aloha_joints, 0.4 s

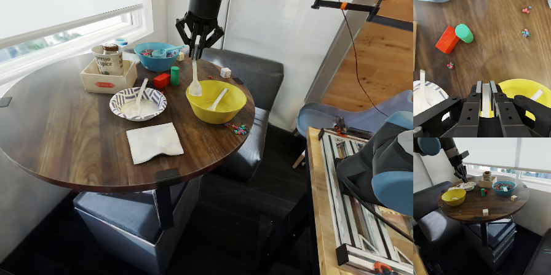R joints -195 -83 101 -119 -95 48, 578 -40 153, 17 -14 -98, -89 -46 -9, 9. Camera 379 510 357, 17 -73 -67, -94 -32 11
[-3.407, -1.455, 1.769, -2.083, -1.657, 0.830, 0.11]

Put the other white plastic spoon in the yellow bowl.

[-3.465, -1.641, 2.056, -2.247, -1.713, 0.764, 0.00]
